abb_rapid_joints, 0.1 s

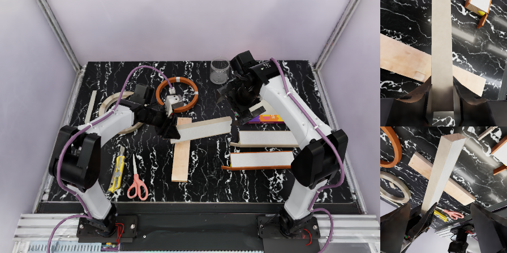R joints 25 102 104 -74 0 84, 335 -102 214, 28 13 -95, -80 -51 -31, 86. L joints -20 99 66 -27 48 28, 310 73 110, 6 -81 -58, -89 -31 33, 22. Camera -174 7 949, 52 2 -85, 1 -100 -2
T_ROB_R: MoveAbsJ [25.4,102.4,104.0,-74.2,-0.1,83.6], vmax, fine, tool0;
T_ROB_R: g_MoveTo 86.3;
T_ROB_L: MoveAbsJ [-20.3,98.8,65.7,-27.1,48.3,27.9], vmax, fine, tool0;
T_ROB_L: g_MoveTo 22.1;

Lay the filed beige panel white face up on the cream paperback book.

T_ROB_R: MoveAbsJ [25.6,102.9,103.2,-74.0,1.3,84.3], vmax, fine, tool0;
T_ROB_R: g_MoveTo 86.6;
T_ROB_L: MoveAbsJ [-21.3,99.8,64.2,-14.8,54.0,7.4], vmax, fine, tool0;
T_ROB_L: g_MoveTo 0.0;
